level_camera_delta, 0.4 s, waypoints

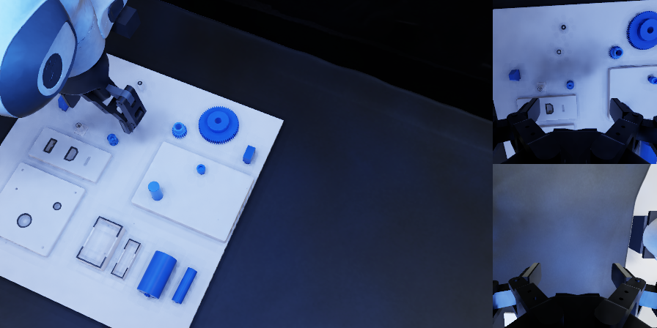R 269 489 39, -1 100 -3, -33 -3 -94, 85. L -198 679 366, 2 100 -1, 89 -2 -45, 85. Camera 787, 0 92 39, 100 0 0

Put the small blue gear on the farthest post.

L497513505501493502500
